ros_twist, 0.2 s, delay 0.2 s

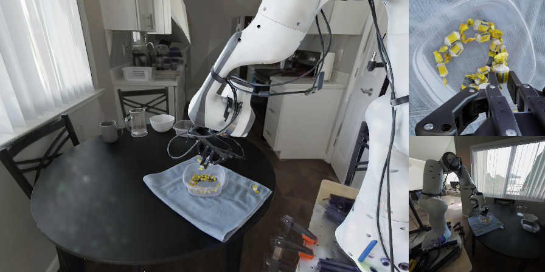R 528 -20 113, 34 2 -94, 94 4 34, 15. Camera 139 569 548, 51 -76 -41, -83 -56 2

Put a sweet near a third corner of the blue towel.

twist: {linear: {x: -0.003, y: 0.002, z: 0.005}, angular: {x: 0.01, y: -0.01, z: -0.01}}
gripper: {position: 0.000}
